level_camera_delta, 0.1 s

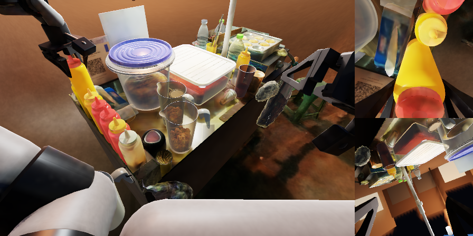R 251 178 269, -21 51 83, -92 -38 0, 89. L -327 257 472, -1 100 1, -45 0 -89, 56. Base. Camera 516, 0 71 70, 100 0 0

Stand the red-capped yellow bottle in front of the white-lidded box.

R488498505505493499500 L497486496498495501459
